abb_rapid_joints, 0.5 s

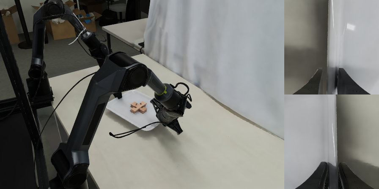R joints 9 122 -67 62 39 -54, 398 -117 43, 18 59 -79, 28 -80 -53, 9. L joints -11 108 -45 -63 30 19, 306 129 45, 15 -49 -86, 31 -80 51, 9. Camera -21 -738 656, 39 74 -55, 89 -46 0
T_ROB_R: MoveAbsJ [9.1,121.7,-66.9,62.3,38.9,-54.0], vmax, fine, tool0;
T_ROB_R: g_MoveTo 8.8;
T_ROB_L: MoveAbsJ [-11.1,107.6,-45.3,-63.3,29.6,19.2], vmax, fine, tool0;
T_ROB_L: g_MoveTo 8.9;

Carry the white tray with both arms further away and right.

T_ROB_R: MoveAbsJ [2.4,130.2,-87.6,51.5,48.3,-45.3], vmax, fine, tool0;
T_ROB_R: g_MoveTo 0.0;
T_ROB_L: MoveAbsJ [-14.2,117.2,-66.4,-51.5,34.4,2.4], vmax, fine, tool0;
T_ROB_L: g_MoveTo 0.0;
